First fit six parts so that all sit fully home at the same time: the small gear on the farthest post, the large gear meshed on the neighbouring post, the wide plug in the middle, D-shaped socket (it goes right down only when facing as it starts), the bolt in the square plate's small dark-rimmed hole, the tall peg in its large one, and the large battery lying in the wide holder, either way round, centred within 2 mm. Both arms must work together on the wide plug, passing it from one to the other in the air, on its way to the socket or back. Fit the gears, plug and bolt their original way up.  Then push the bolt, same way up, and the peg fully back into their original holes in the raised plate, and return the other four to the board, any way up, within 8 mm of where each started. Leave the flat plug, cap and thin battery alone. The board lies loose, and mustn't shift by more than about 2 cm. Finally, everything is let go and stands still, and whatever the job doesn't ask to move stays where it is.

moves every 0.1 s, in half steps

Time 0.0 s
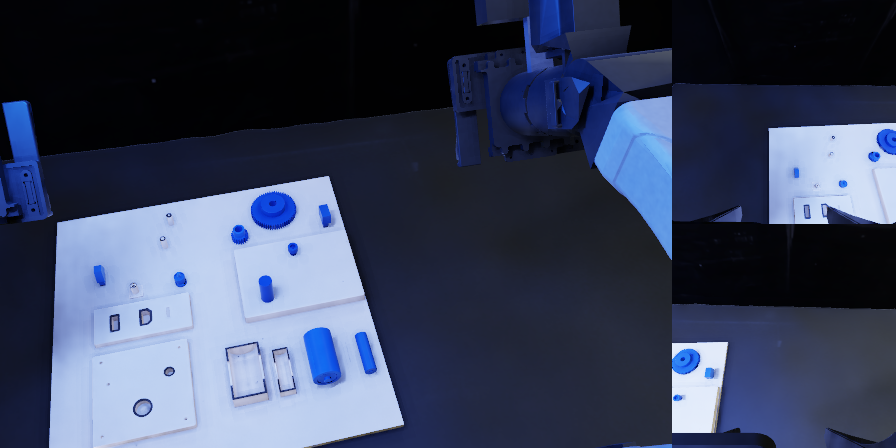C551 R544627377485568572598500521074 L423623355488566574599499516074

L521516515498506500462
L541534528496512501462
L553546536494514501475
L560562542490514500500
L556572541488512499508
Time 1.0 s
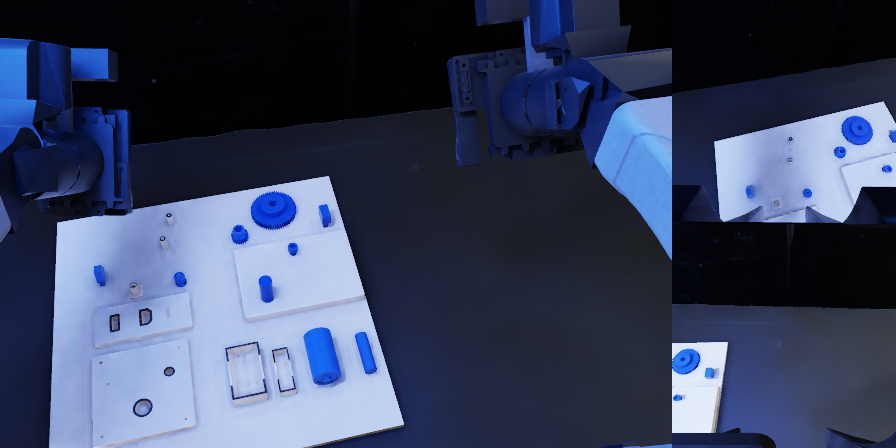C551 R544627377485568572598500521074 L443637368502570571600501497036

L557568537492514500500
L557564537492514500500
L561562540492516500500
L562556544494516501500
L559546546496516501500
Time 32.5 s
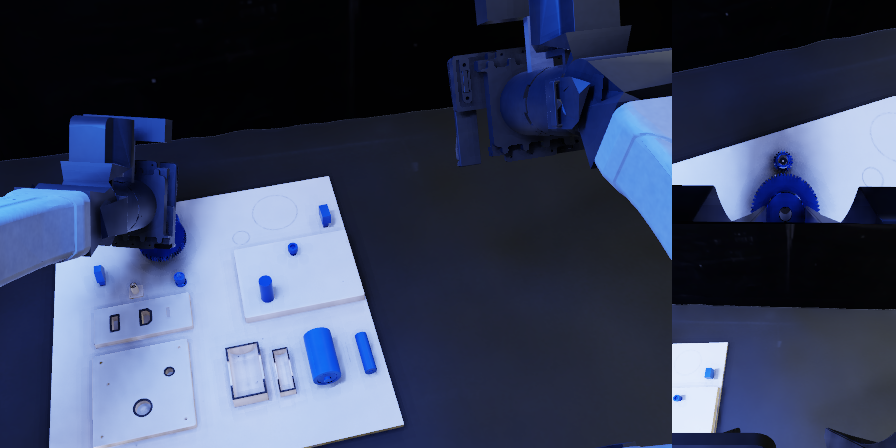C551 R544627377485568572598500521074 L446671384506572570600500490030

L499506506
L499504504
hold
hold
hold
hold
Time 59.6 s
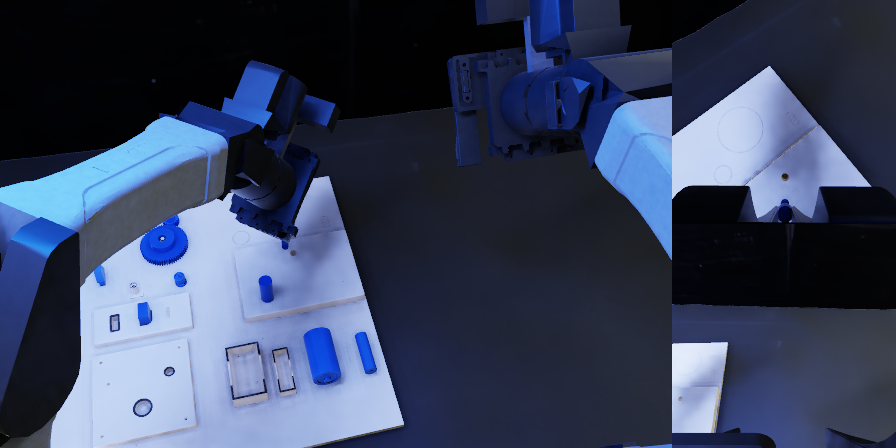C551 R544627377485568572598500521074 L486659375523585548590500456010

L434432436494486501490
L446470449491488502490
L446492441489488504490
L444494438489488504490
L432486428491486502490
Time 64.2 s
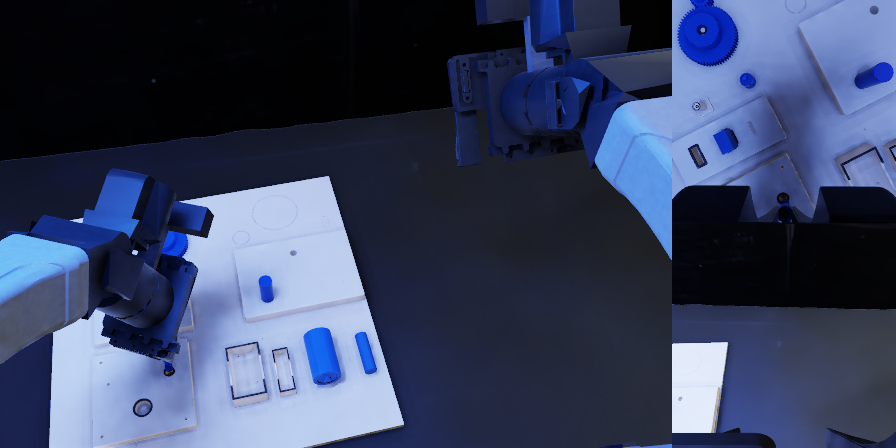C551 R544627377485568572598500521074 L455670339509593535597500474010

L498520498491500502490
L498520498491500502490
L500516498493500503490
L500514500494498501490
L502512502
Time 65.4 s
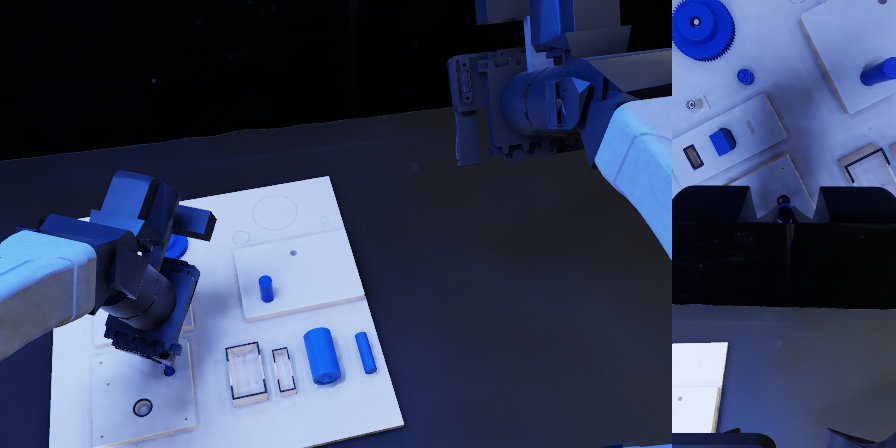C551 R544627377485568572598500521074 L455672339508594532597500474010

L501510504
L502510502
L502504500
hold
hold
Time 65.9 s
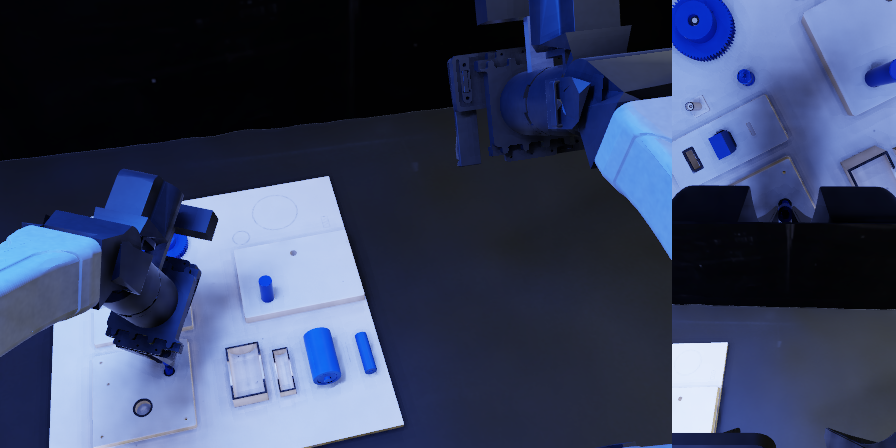C551 R544627377485568572598500521074 L455673339508595531597500474010

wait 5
L502502500507500495490
L502502498514500491490
L501502496525500489490
L501502496531500489490
L501502494535500489490
L501502494535500489490
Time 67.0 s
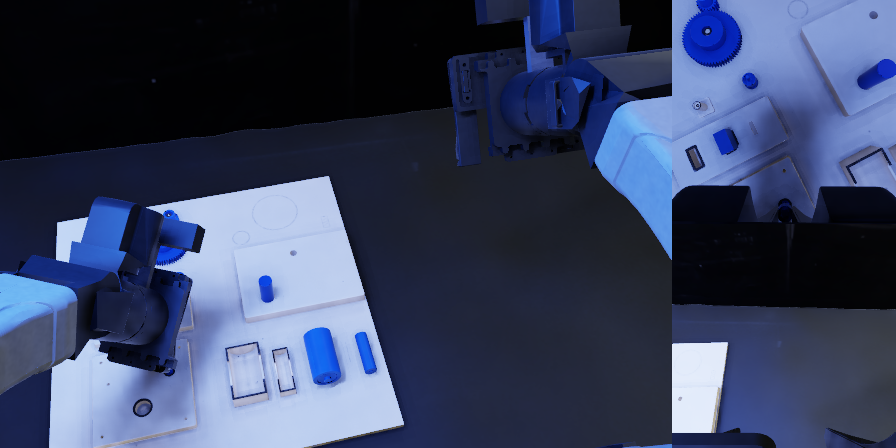C551 R544627377485568572598500521074 L454673339512588546597499475010

L503504497525500491490
L504504501513502495490
L504500501507502497490
L504502501505502497490
L504502501505502497490
L502502500505502497490
L504502501505502497490
L504502501505502497490
hold
L504502501505502497490
L502502500505502497490
hold
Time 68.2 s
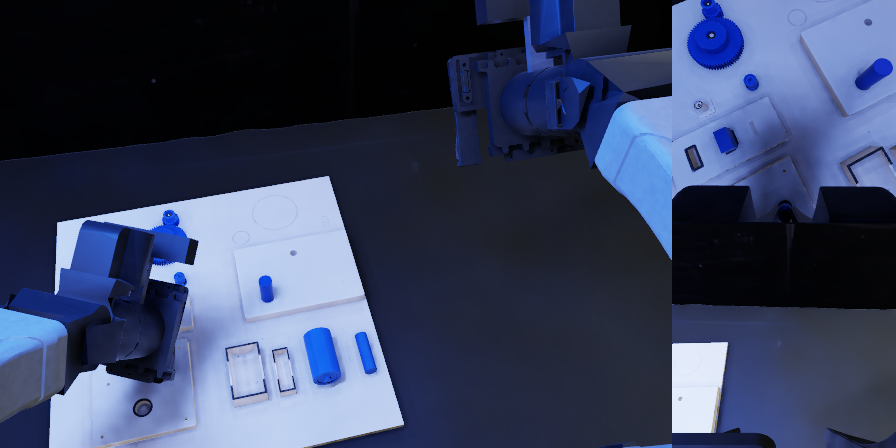C551 R544627377485568572598500521074 L454674338514585551597499475010

L504502501505502497490
hold
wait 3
L502498500502500498524
L500494500500500500524
L500474500500500500522
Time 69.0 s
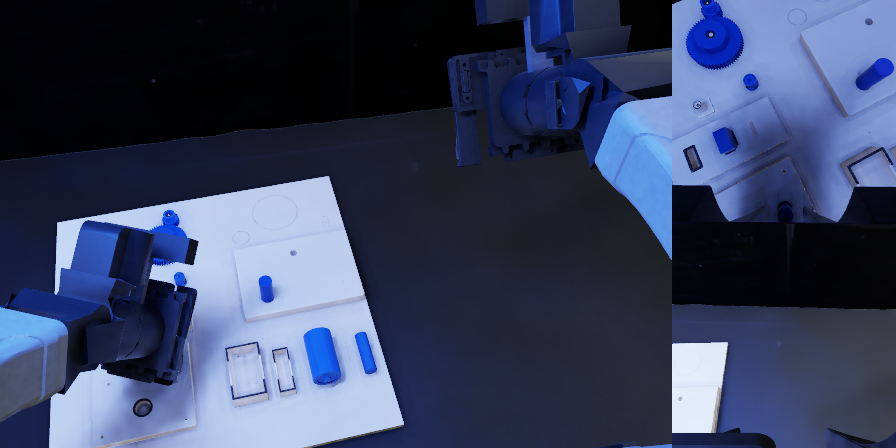C551 R544627377485568572598500521074 L454675338514585550597498475033

L500452498
L510424508502502500500
L519404515502504500500
L539420527502508500500
L554448533497512503500
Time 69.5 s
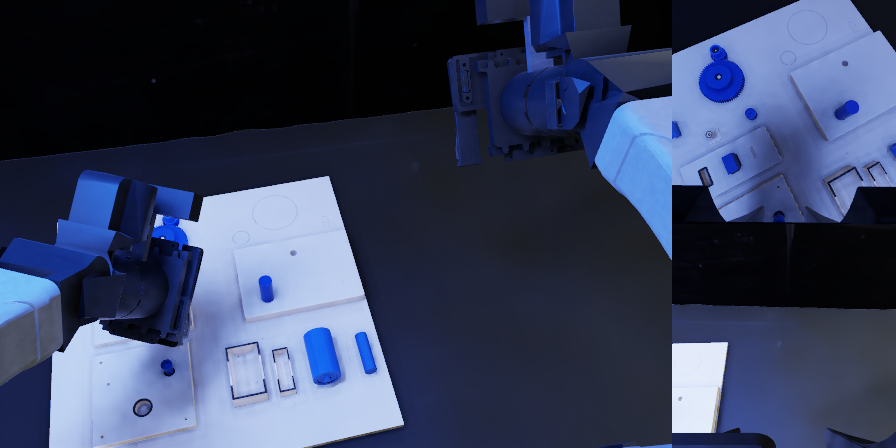C551 R544627377485568572598500521074 L459662345517583553596498472034

L549482521493512505500
L546498523490512506500
L546492531495510505500
L559484548499512506500
L546482535501510504500
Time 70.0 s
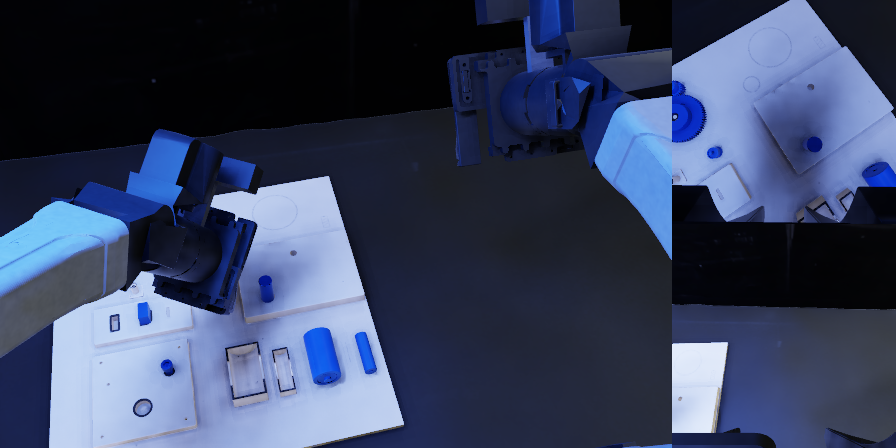C551 R544627377485568572598500521074 L469663352520586547593498464034

L544484534501510504500
L546486535499510504500
L547488537499510504500
L543504530501512504500
L529516519501510504500
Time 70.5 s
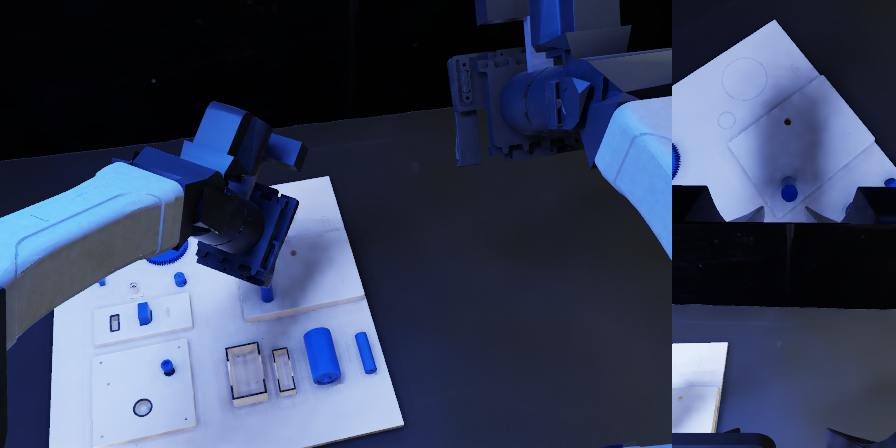C551 R544627377485568572598500521074 L479664361522587544591498458034

L518516512501508504500
L514516511503506503500
L511508513508504500500
L510506512511504498500
L507506508508504500500
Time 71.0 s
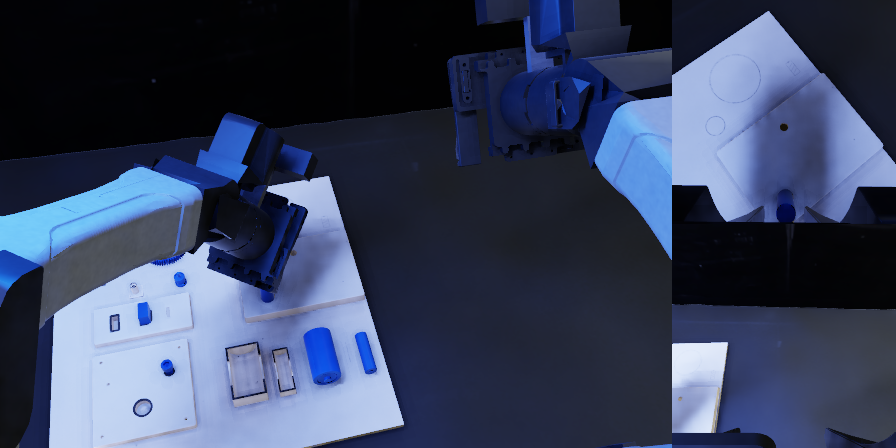C551 R544627377485568572598500521074 L481669362522587544590498457034

L502512498503504503500
L500514498
L501516496
L499514496
L499512494
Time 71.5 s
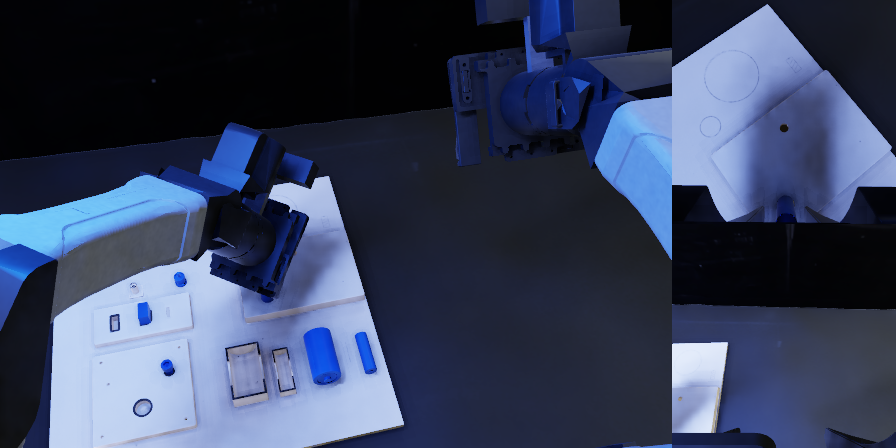C551 R544627377485568572598500521074 L481672363522587544590498457034

L501512496
L501508496503504503500
L501504496
L501500496
L501498496
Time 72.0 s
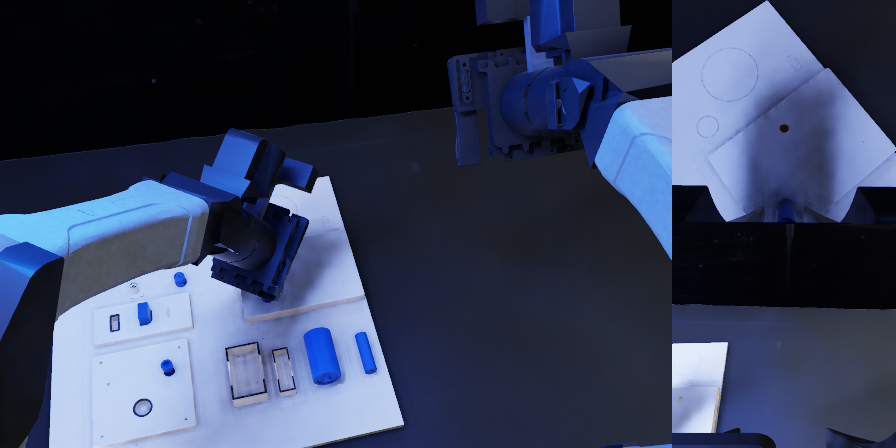C551 R544627377485568572598500521074 L481674363523587544590498457034

L501498496
L499498494
L499498494
L499496496
L498494500
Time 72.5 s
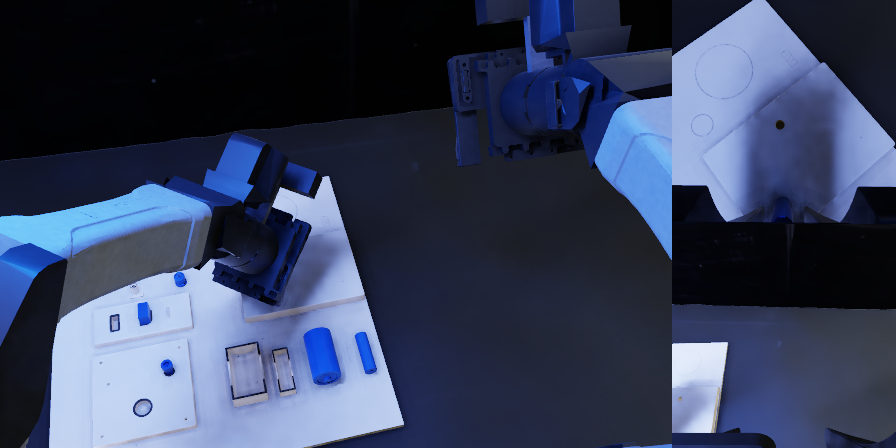C551 R544627377485568572598500521074 L482675362523587543590499456034

L498492502
L500492502
L500492502
L500490502
L502492502
L502492502
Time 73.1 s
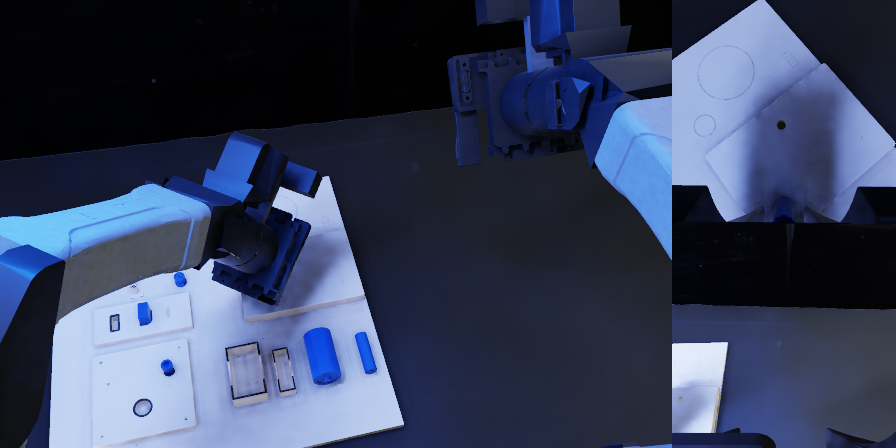C551 R544627377485568572598500521074 L481674362522587544590500456034

L500496500
hold
hold
hold
L500500500500500500466
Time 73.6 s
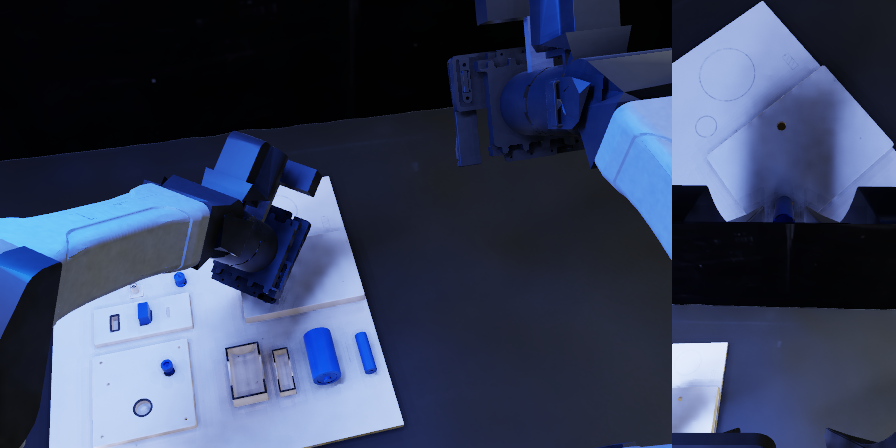C551 R544627377485568572598500521074 L481674362522587544590500456027

L500500500500500500466
L500500500500500500480
L500500500500500500487
L500500500500500500487
L500500500500500500487
L500496498
L500490498498500500490
L500482498
L500474498
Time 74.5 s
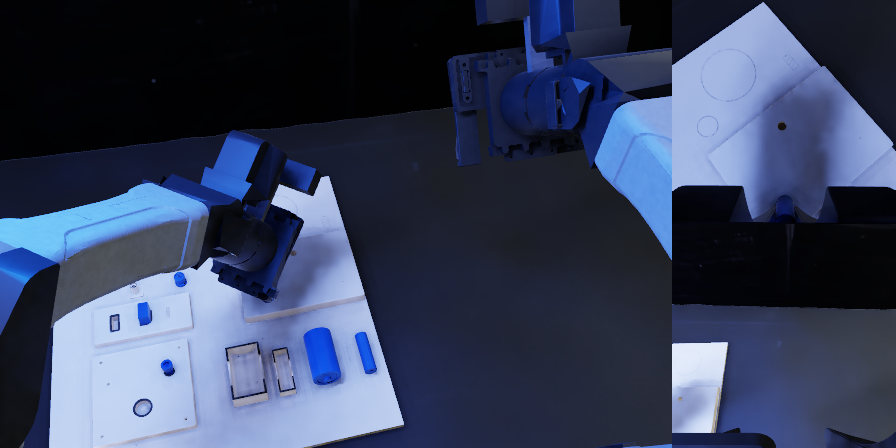C551 R544627377485568572598500521074 L481673362522587545590500456013

L500468498
L500464498
L498464498
L500464498
L490450492496498501490
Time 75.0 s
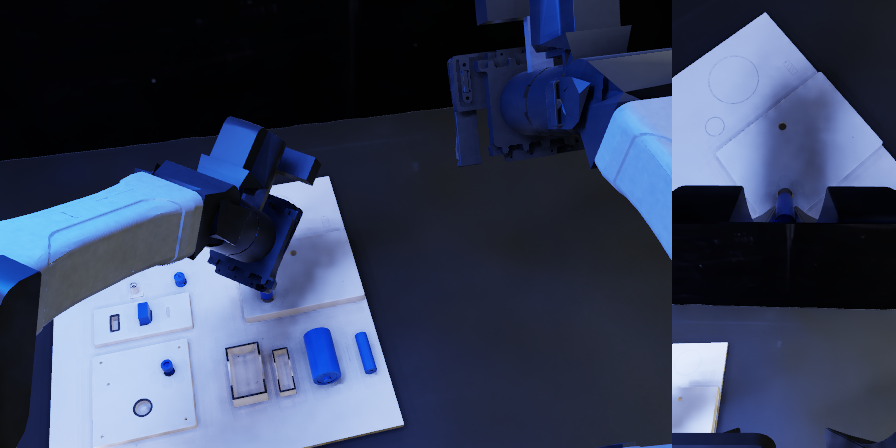C551 R544627377485568572598500521074 L481669362522587545590500456013

L481434485496494501490
L462440467493490503490
L448456447489488504490
L448480449487486503490
L438504437482484506490
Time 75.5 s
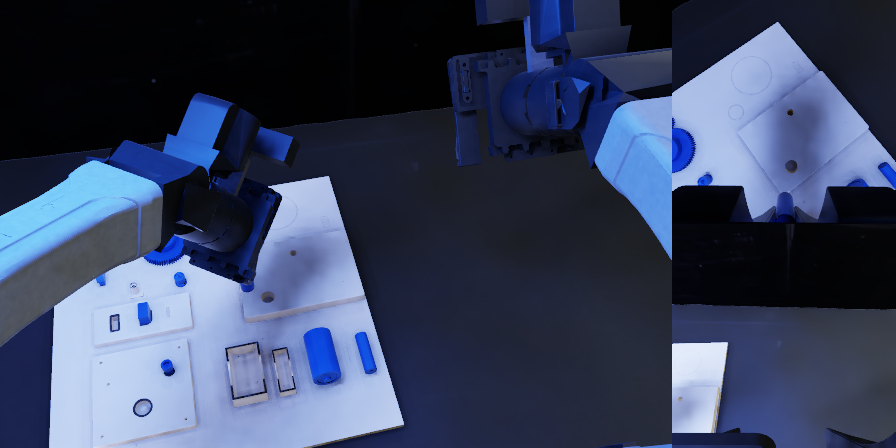C551 R544627377485568572598500521074 L476657357521586546591500459013

L434518428480484508490
L428518420478482507490
L443510442485484505490
L447506445485484505490
L446506441485484505490
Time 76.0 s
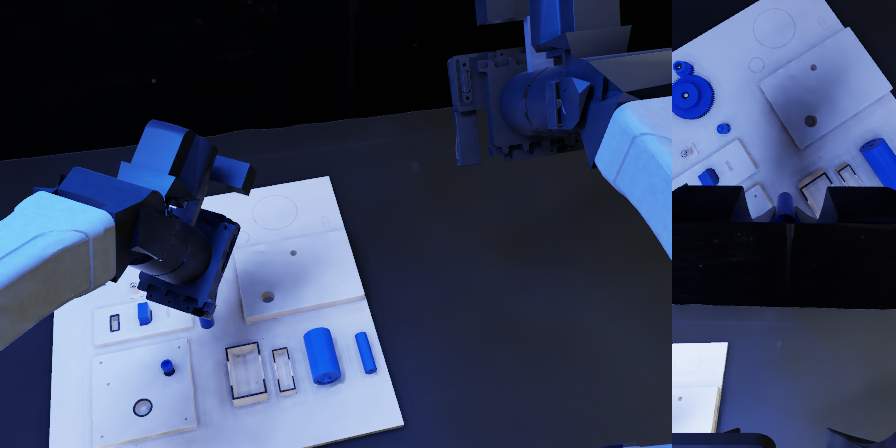C551 R544627377485568572598500521074 L466658346516590541594500465013

L434510426483482504490
L446508441485486505490
L448512439485486505490
L451514442483488504490
L446518437483486504490
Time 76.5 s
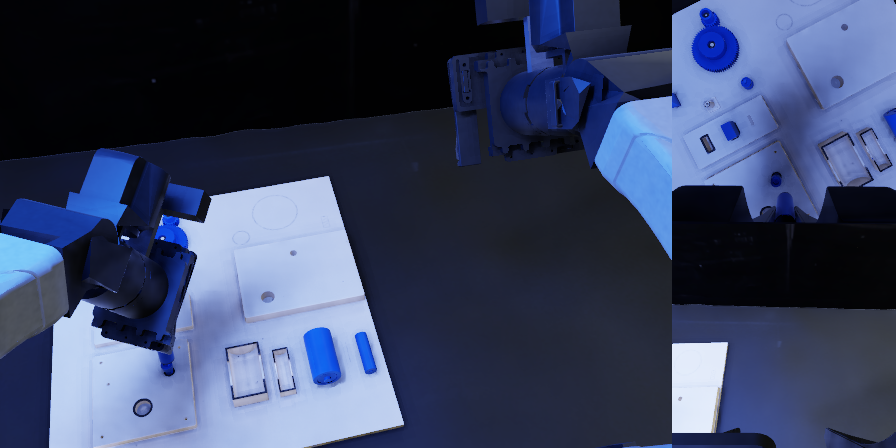C551 R544627377485568572598500521074 L455659335510592537597500474013

L459512452485490503490
L473522465487494501490
L483532476489496502490
L484538478491498502490
L489532487
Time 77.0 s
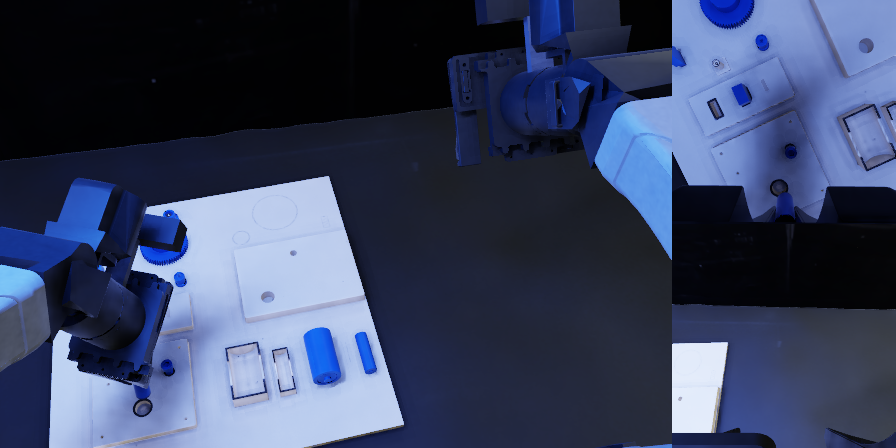C551 R544627377485568572598500521074 L450664328507595531598500478013

L492522498
L493518505502498500490
L493516505
L493514505
L495512505
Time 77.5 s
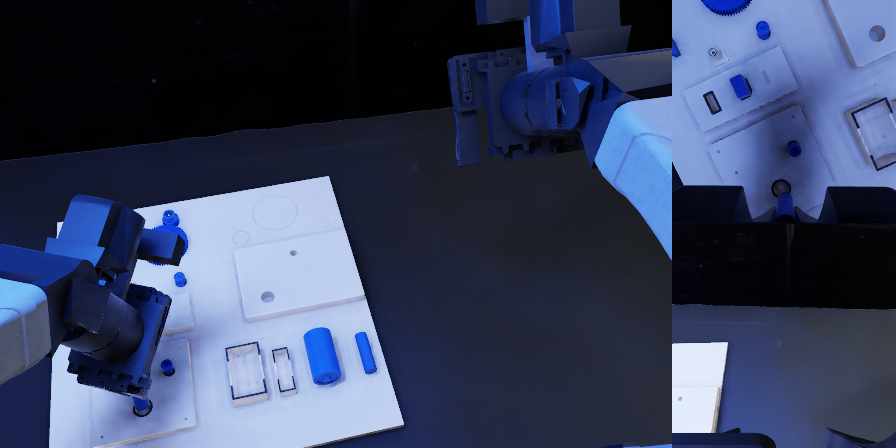C551 R544627377485568572598500521074 L449667327507595531598500478013

L497512505
L499512506
L497512503
L497510503
L497508503
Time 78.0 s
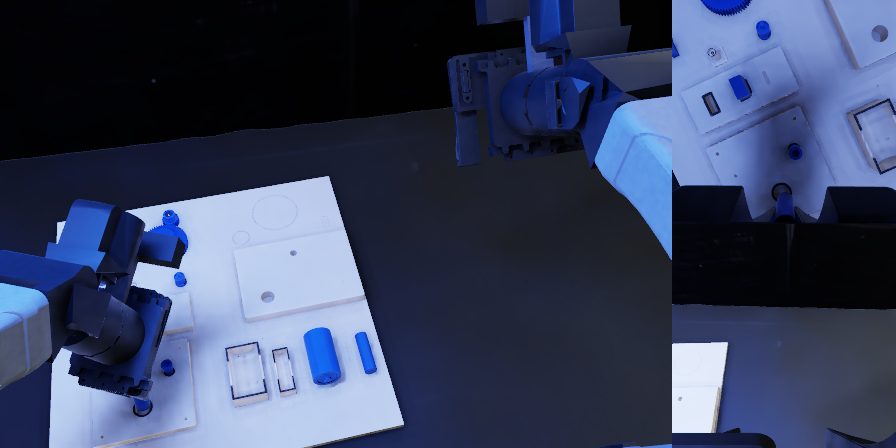C551 R544627377485568572598500521074 L449669327507595532598500478013

L497506503
L498506502
L498506502
L498506502
L498506500
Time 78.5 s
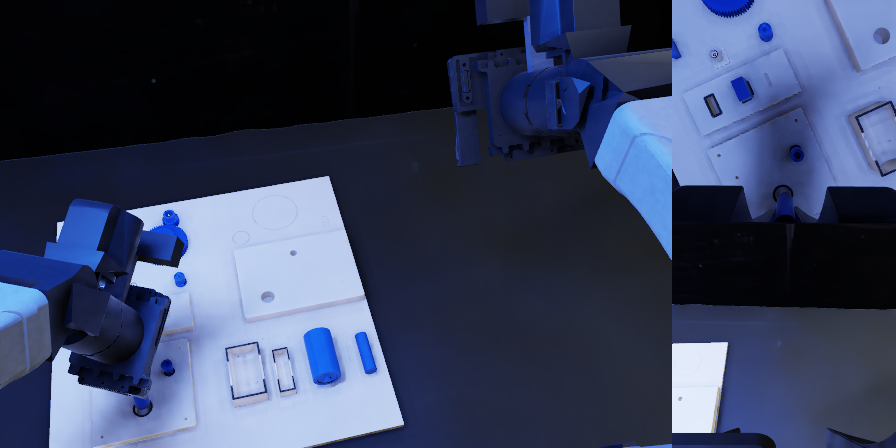C551 R544627377485568572598500521074 L449669328507594532598500479013

L500504500
hold
hold
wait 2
L498504498496498499490
L497510495494498501490
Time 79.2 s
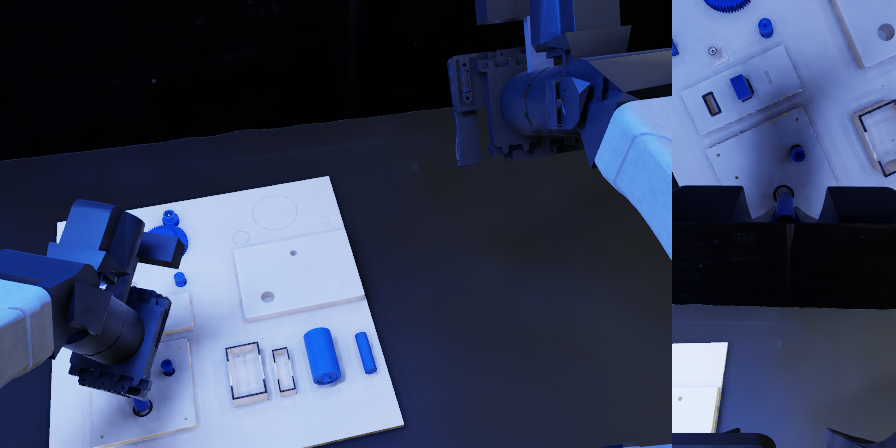C551 R544627377485568572598500521074 L449670328506595530598500479013

L497512495494498501490
L497510495494500501490
L497510495
L497510495496500501490
L499510496496500501490
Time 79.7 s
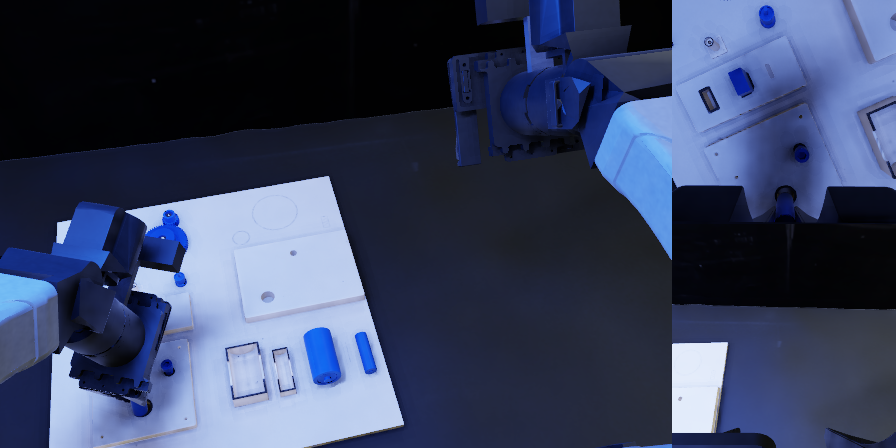C551 R544627377485568572598500521074 L448671327506596528598500479013

L499512494494500501490
L501512496494500501490
L500512498494500501490
L500510498493500503490
L499510496493500503490
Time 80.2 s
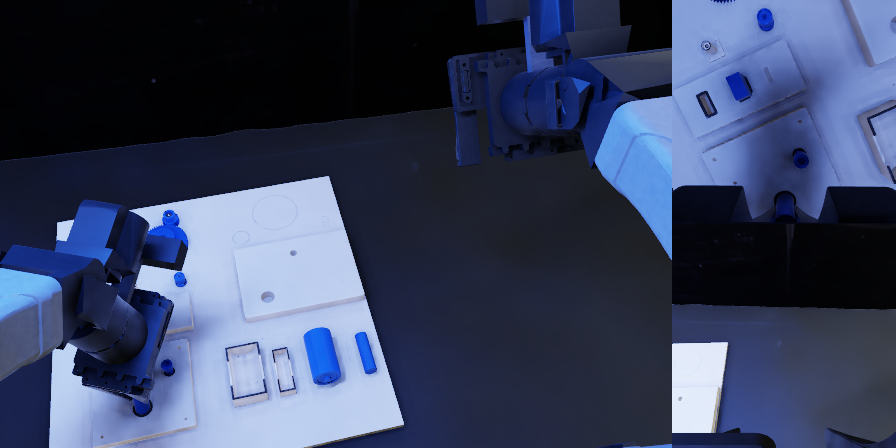C551 R544627377485568572598500521074 L449672328506596527598500479013

L499506496493498503490
L501504496494498501490
L501504496494500501490
L501504496
L501504496
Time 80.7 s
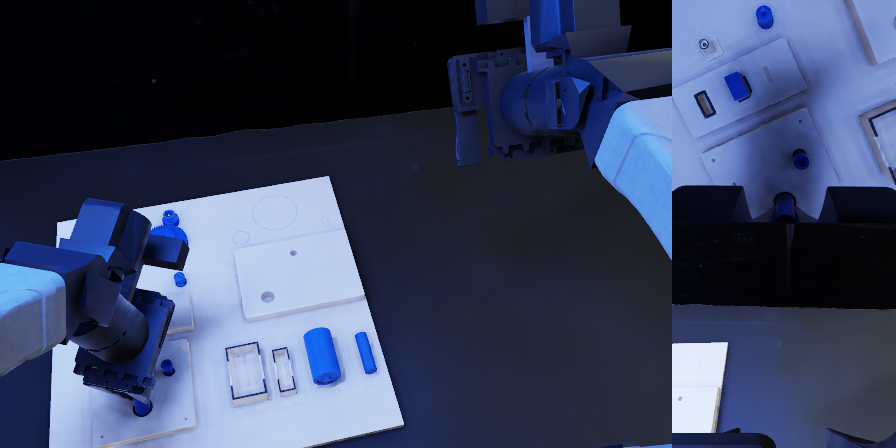C551 R544627377485568572598500521074 L449673328506596526598500479013

L501504496
L501504496
L499504496
L499504496
L499504496
L499504496
L499502496
L499502496
L499502496
L499502496
L499506494506500499490
L500508492517500498490
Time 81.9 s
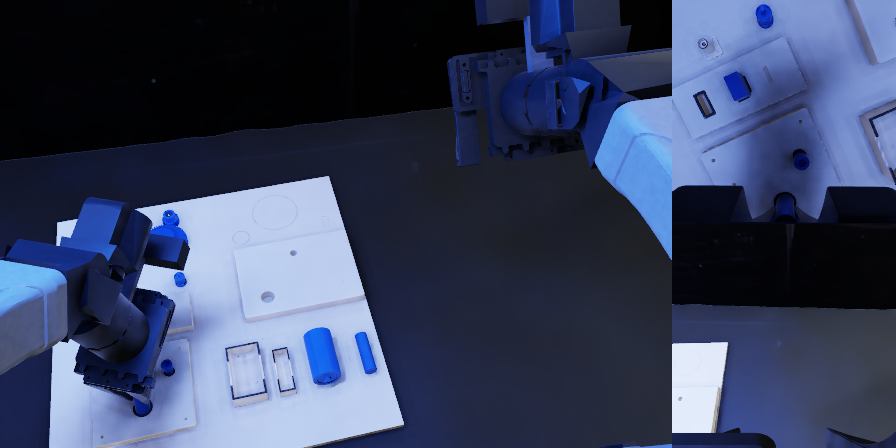C551 R544627377485568572598500521074 L449673328506596526598500479013

L500508490526500495490
L498508489530500492490
L498508491530500492490
L498508489530500492490
L499506494521500497490
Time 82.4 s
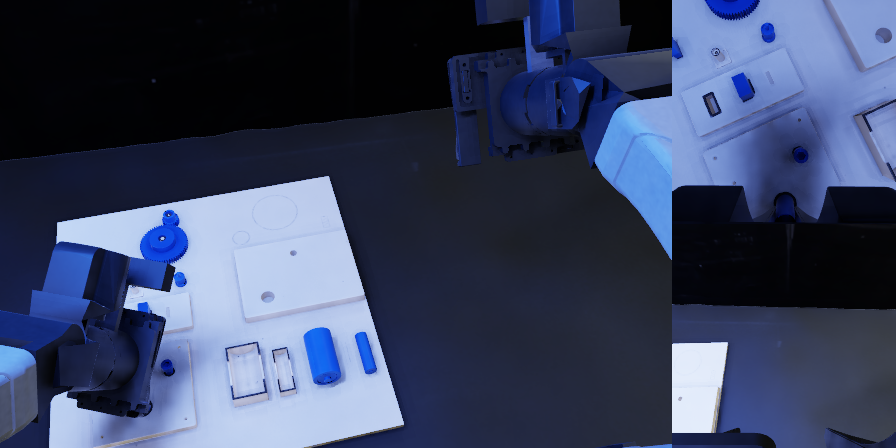C551 R544627377485568572598500521074 L448674327510589545598500479013

L498506498511500498490
L500506498
L500506498
L500506498
L500506498
L500506498
L500506498
L500506498
L500506498
L500506498
L500506498
L500506498
L500506498
L500506498
L500506498
L500506498
L500498498
L500492500
L500488500
L500482500
L500478500
L500474500
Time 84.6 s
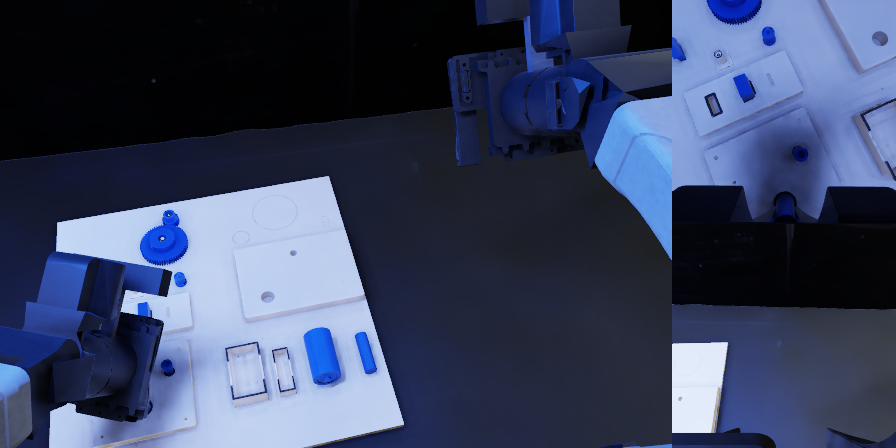C551 R544627377485568572598500521074 L448674327510588547598500479013

L502474500489500502490
L502474502481500504490
L502476502472500506490
L502478502470500508490
L502478500481500504490
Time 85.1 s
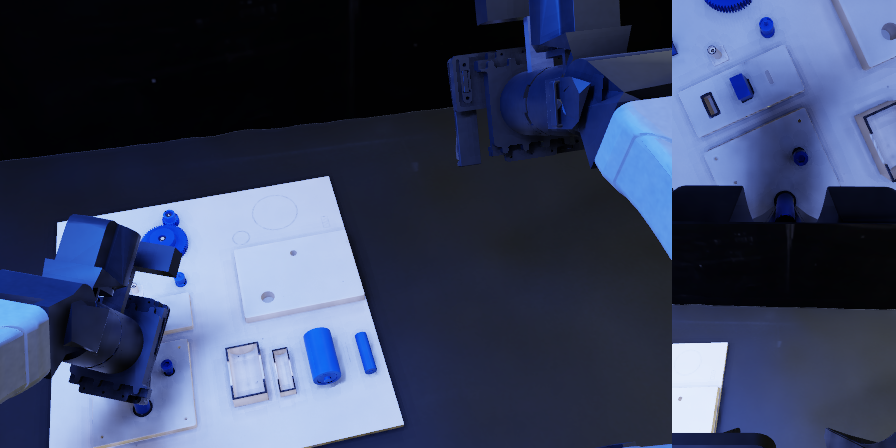C551 R544627377485568572598500521074 L449672328507594533598500479013

L500480498491500502490
L500480498
L500480498
L500480498
L500480498
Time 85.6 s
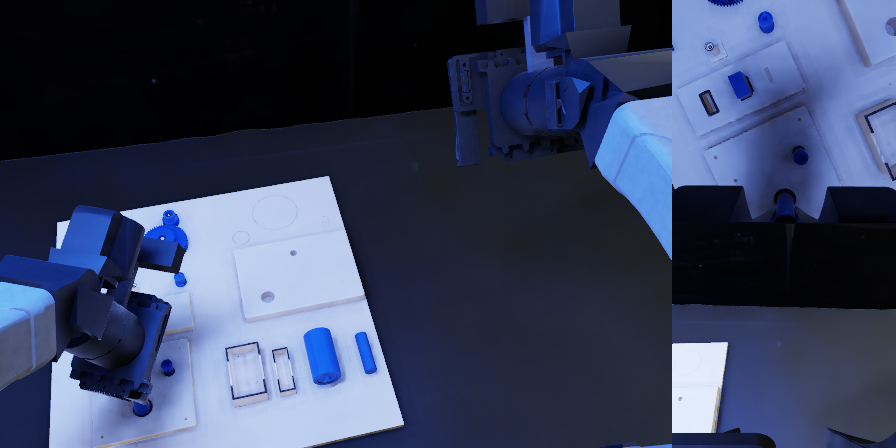C551 R544627377485568572598500521074 L449672328507595530598500479013

L500482500
L501486504
L503490507
L503496507
L501498504
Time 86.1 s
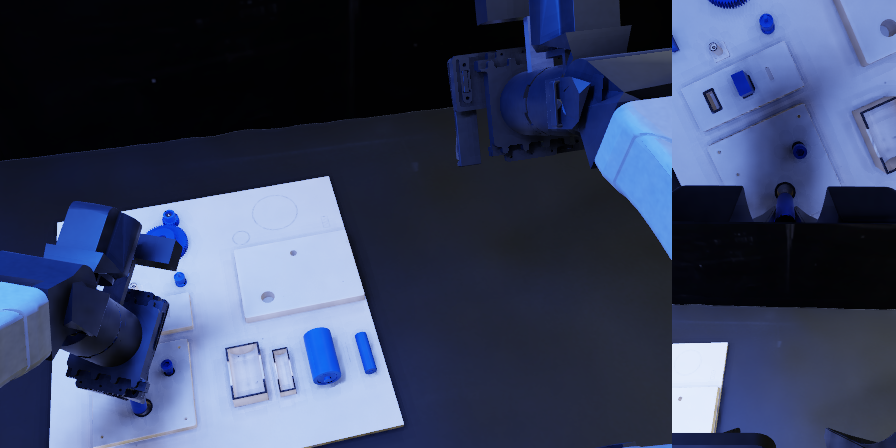C551 R544627377485568572598500521074 L448670327507595530598500479013

L501500504
L501500504
L501500504
L501500504
L501500504
L501500504
L501500504
L501500504
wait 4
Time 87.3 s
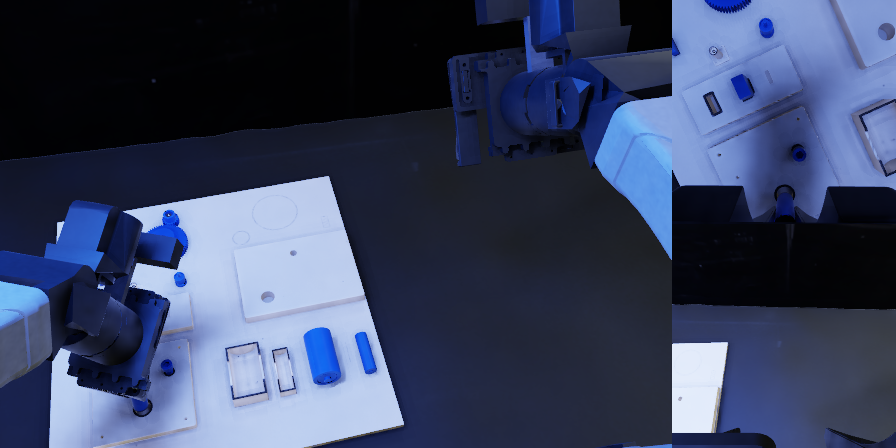C551 R544627377485568572598500521074 L449669328507595531598500479013

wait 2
L498504498496498499490
L497508497494498501490
L497512497494498501490
L497514495491500502490
L497516493491500502490
L495516493491500502490
L495514493491500502490
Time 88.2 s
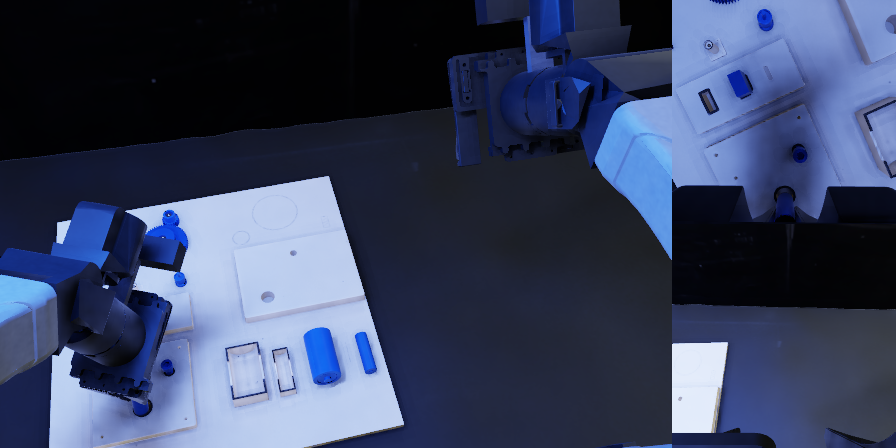C551 R544627377485568572598500521074 L449671327506596528598500479013

L495514493491500502490
L497512497494500501490
L498510498494500501490
L498510498494500501490
L498510500494500501490
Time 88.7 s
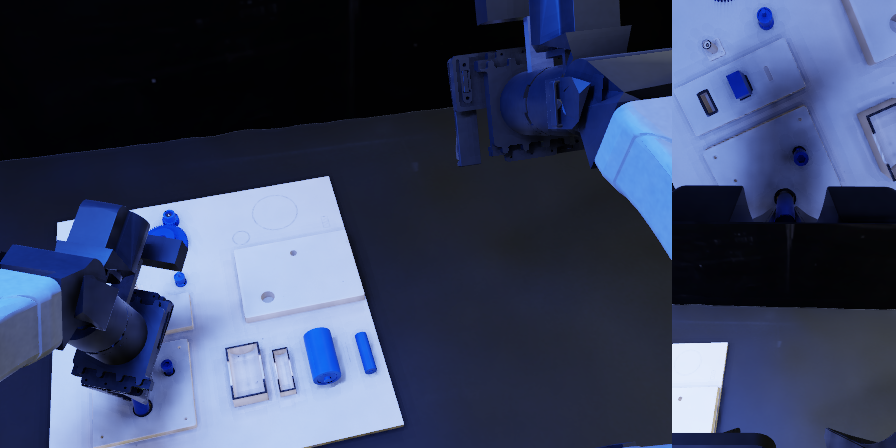C551 R544627377485568572598500521074 L449672328505596527598500479013

L498510500494500501490
L498510500494500501490
L498508498
L498506498
L498504498
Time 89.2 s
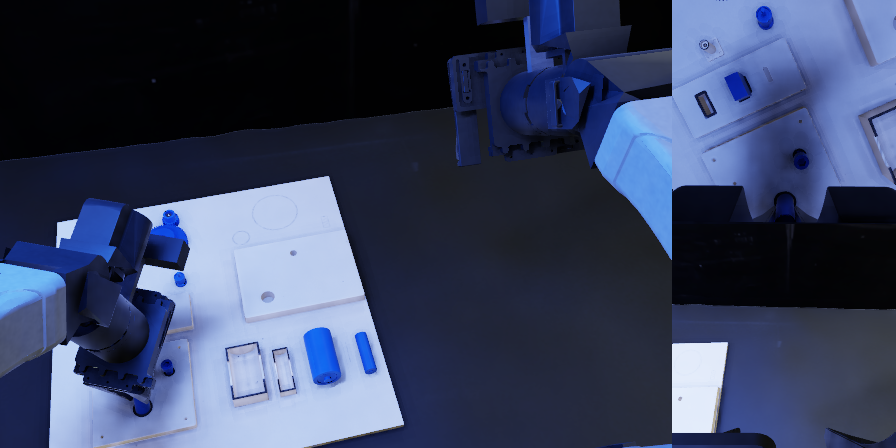C551 R544627377485568572598500521074 L449672328505596526598500479013

L498504498
L498504498
L499504496
L499504496
L499504496
L499504496
L499504496
L499504496
L498504498
L499504496
L499506494509500498490
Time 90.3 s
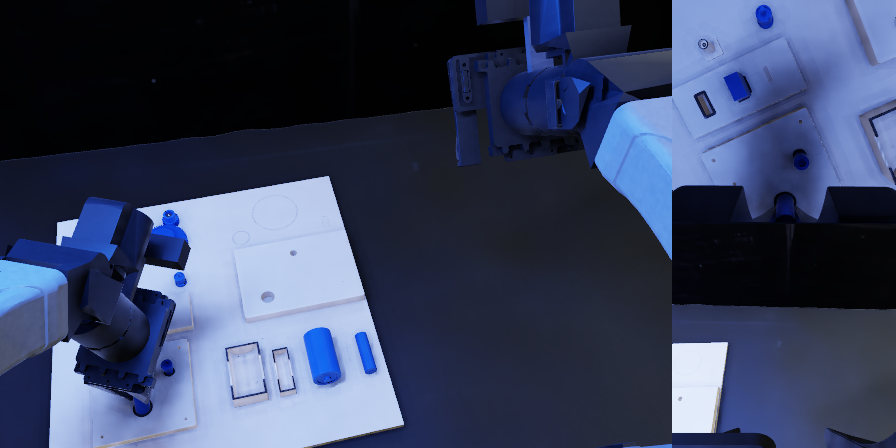C551 R544627377485568572598500521074 L449673328505597525598500479013

L498508491517500498490
L498508491526500495490
L498508489530500494490
L498508489530500494490
L498506489530500494490
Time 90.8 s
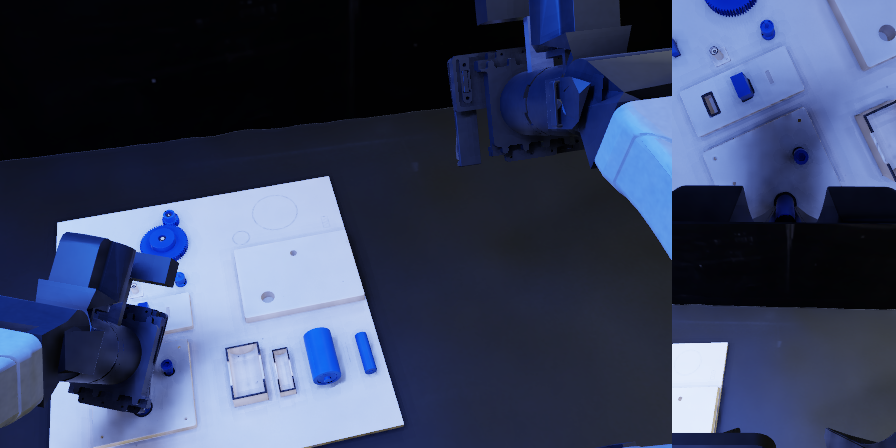C551 R544627377485568572598500521074 L448673327508591540598500479013

L499506494519500496490
L501506496511500498490
L500506498
L500506498
L498506498
L498506498
L498506498
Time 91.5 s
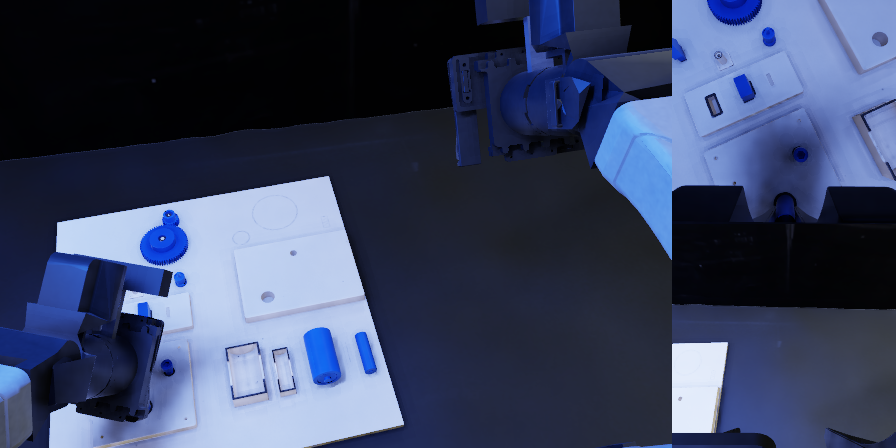C551 R544627377485568572598500521074 L448674327510587548598501479013

L498506498
L498506498
L500506498
L498506498
L498506498
L498506498
L500506498
L498506498
L498506498
L498506498
L500498498
L500492500
L500486500
L498482500
L500478500
L498474500
L500474502489500502490
L502474502481500504490
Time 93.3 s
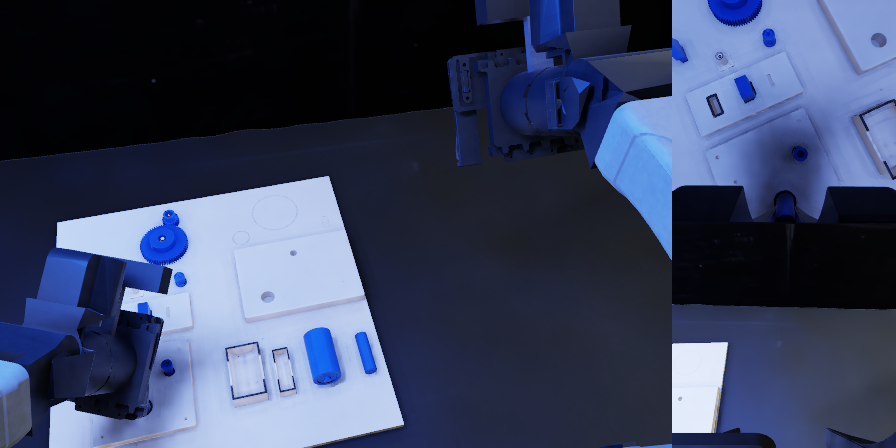C551 R544627377485568572598500521074 L448672327509589545598500479013

L503478503472500506490
L502480502468500507490
L500480500478498505490
L498482498489498502490
L499484496
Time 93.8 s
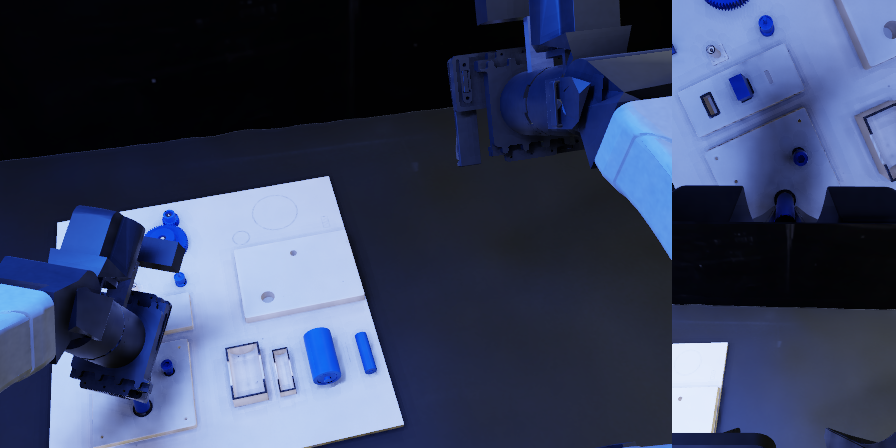C551 R544627377485568572598500521074 L449671328506595531598500479013

L498484498
L500484500
L502484500
L502484502
L502488502
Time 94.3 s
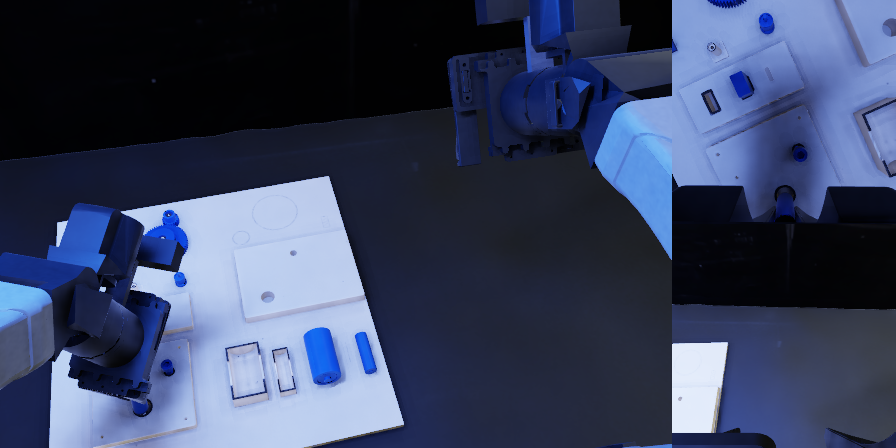C551 R544627377485568572598500521074 L449670327506595531598500479013

L500492502
hold
hold
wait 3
L500504500498500502490
L498508500496500501490
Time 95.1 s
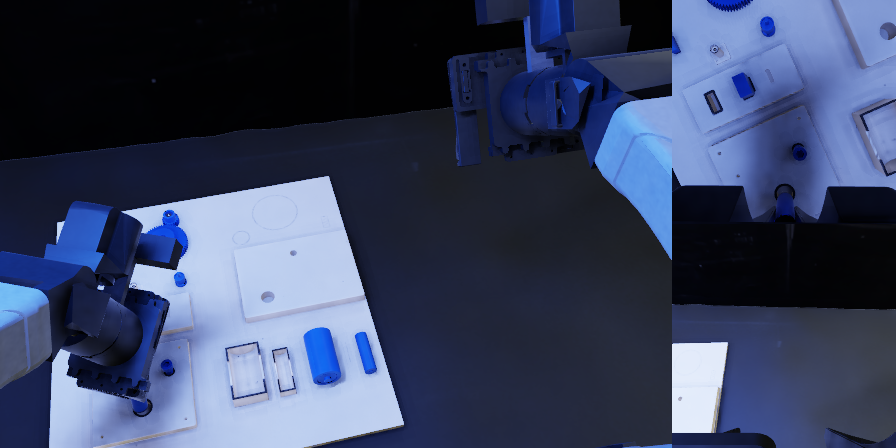C551 R544627377485568572598500521074 L449669327506595531598500479013

L498512498494500501490
L497516495491500502490
L497518493489500502490
L497518493491500502490
L497518493491500502490
